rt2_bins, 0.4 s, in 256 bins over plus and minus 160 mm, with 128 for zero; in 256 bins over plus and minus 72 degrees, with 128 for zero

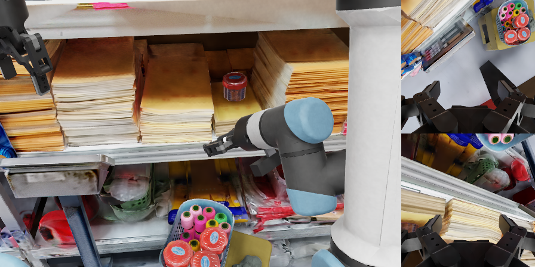R 390 -46 89, 64 38 -67, -51 86 -1, 85. L 333 312 315, -1 1 -100, -66 -75 0, 85. Camera -204 88 625, 75 -11 -65, -14 -99 0

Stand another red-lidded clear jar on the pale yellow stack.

0 78 171 70 125 132 171 0 128 128 128 128 128 128 0
